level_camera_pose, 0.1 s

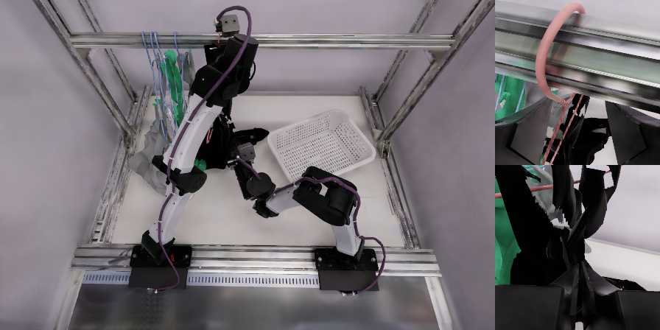R -58 731 507, -32 -31 90, 94 -1 34, 4. L -72 536 645, -24 28 93, 97 3 24, 62. Camera 957, -1 87 50, 100 1 0
R486683377468469590594499534004 L482634411476528593597503524062

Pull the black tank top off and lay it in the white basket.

R486684381469471591595498531000 L481632410476526594597502524062
